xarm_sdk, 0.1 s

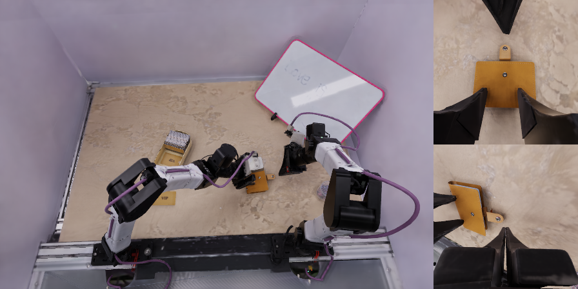R 260 -271 41, 22 43 -88, 8 -90 -42, 0. L 248 -158 41, 9 -86 -50, -100 -10 -1, 50. Camera -86 -27 938, 47 0 -88, -4 -100 -2
right.set_servo_cartesian([259.6, -271.3, 41.4, -154.3, -13.5, -1.3])
right.set_gripper_position(0)
left.set_servo_cartesian([248.0, -157.5, 41.0, -179.2, -60.2, -85.2])
left.set_gripper_position(478)

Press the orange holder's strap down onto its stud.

right.set_servo_cartesian([259.7, -271.2, 41.6, -154.3, -13.5, -1.3])
left.set_servo_cartesian([243.8, -152.5, 26.6, -178.7, -60.6, -85.7])
left.set_gripper_position(473)
